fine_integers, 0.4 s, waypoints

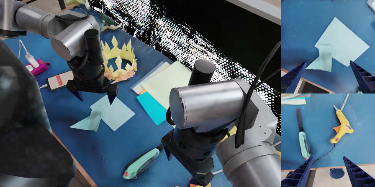R 270 -262 148, 1 0 -100, -7 -100 0, 74. L 265 112 74, 3 0 -100, 62 -79 2, 103. Camera 67 -325 720, 41 43 -80, 72 -69 0
27011,-26212,14777,31395,-1062,126,7383,26453,11228,7408,29599,10262,519,10340

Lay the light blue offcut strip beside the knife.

27024,-26234,14809,31395,-1062,126,7406,26347,11224,4309,29561,10567,74,10340
